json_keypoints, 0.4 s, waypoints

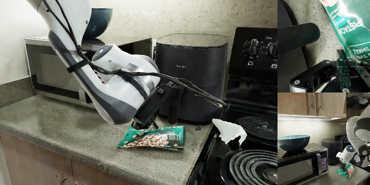R 629 -91 18, 51 -24 -82, -74 35 -57, 0. Camera -22 -333 402, 85 40 -35, 42 -91 0
{"arm": {"points": [567.2, -61.6, 116.4, 636.4, -94.2, 23.3, 621.5, -87.2, 12.0]}}

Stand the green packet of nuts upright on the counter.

{"arm": {"points": [548.2, -69.4, 123.5, 612.2, -106.0, 28.3, 597.6, -97.8, 17.4]}}
